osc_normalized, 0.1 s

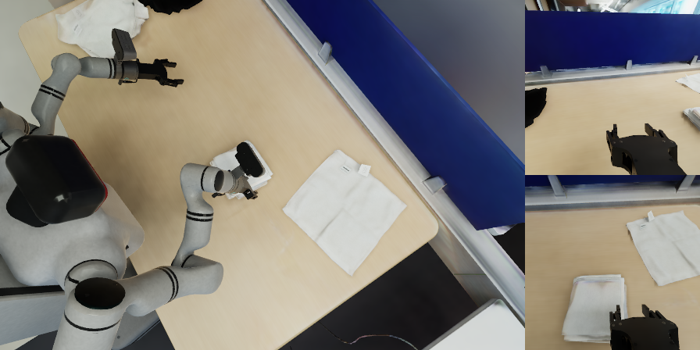R 376 -113 86, 34 -2 -94, -12 -99 -3, 51. L 420 333 141, 78 -20 -59, -26 -96 -2, 64. Camera 235 -344 1069, 19 23 -96, 77 -63 0

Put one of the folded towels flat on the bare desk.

[0.000, 0.017, -0.009, -0.004, 0.018, -0.010, -0.56, 0.000, 0.000, 0.000, 0.000, 0.000, 0.000, -1.00]
